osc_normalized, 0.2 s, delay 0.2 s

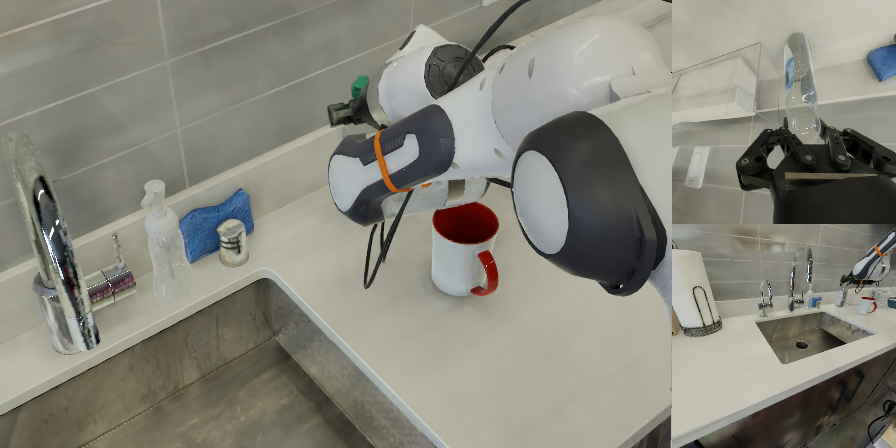R 735 -313 172, 71 -30 -63, 39 92 0, 52. Camera 20 376 872, 55 -49 -68, -67 -74 0

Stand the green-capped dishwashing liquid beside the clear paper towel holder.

[0.004, 0.004, 0.006, -0.007, 0.002, -0.012, -1.00]
